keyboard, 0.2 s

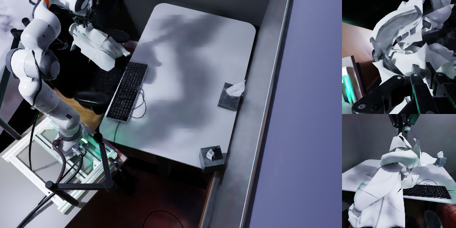R -487 1287 1227, -22 97 6, 79 14 60, 10. Camera 1710, 0 89 46, 100 0 0

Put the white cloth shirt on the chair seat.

> a14 f10 w9 x10
